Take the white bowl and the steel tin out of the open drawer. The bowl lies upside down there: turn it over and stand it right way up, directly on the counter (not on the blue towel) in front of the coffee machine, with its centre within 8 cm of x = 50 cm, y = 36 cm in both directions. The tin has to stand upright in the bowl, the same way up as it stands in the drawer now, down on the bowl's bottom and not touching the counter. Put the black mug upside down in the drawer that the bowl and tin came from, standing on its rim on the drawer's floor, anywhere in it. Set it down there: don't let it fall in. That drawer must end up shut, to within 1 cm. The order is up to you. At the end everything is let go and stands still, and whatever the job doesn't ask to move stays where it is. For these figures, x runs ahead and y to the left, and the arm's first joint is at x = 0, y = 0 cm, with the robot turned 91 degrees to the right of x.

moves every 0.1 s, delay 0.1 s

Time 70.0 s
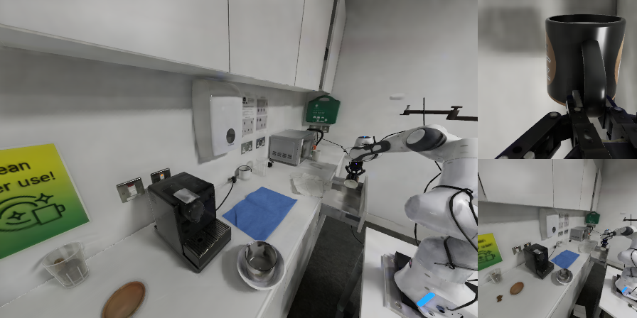C521 R722645526510599512577500436019e703543405

R509529517
R511522515502497499490
R511513514503497498490
R511506512503497497490
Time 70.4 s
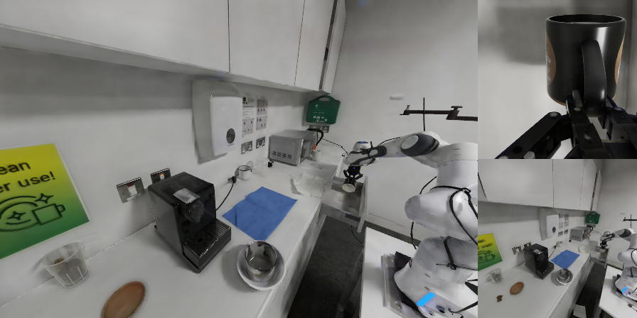C521 R722653528509599511577501436019e704549408

R510502511502498497490
R509500510502498497490
R508500510502498498490
R508500509502498498490
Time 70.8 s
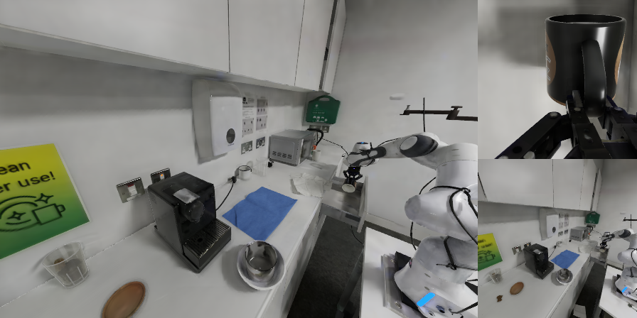C521 R723653529509599512577500436019e704550409

R507501507502498498490
R505502505
R502502503
hold
